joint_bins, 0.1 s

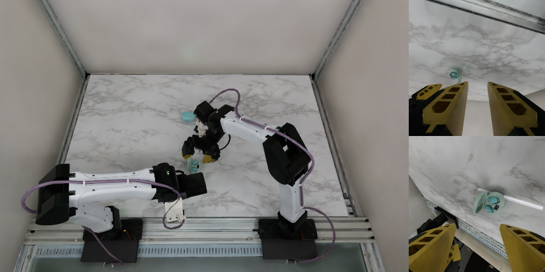R joints 42 114 85 -55 -32 35, 241 22 87, -27 47 -84, 5 -86 -50, 75. L joints -75 81 58 -66 -21 92, 113 96 112, 33 6 -94, -21 98 -1, 31. Camera -164 1 956, 50 -1 -86, -1 -100 1

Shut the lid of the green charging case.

130 133 138 119 133 116 205 128 128 128 128 128 128 84
